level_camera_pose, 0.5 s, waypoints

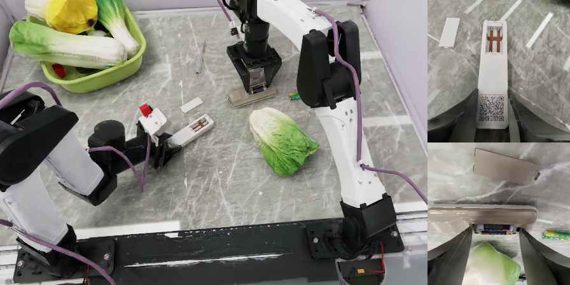R 118 678 564, 1 100 -3, 93 0 37, 62. L -97 692 388, 74 29 60, 63 0 -78, 35. Camera 715, 0 87 49, 100 0 0
R529669391501600497593500537062 L476673347574529560563500422035

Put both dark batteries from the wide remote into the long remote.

R529670391501600497593500537062 L476673347574531560563499423021
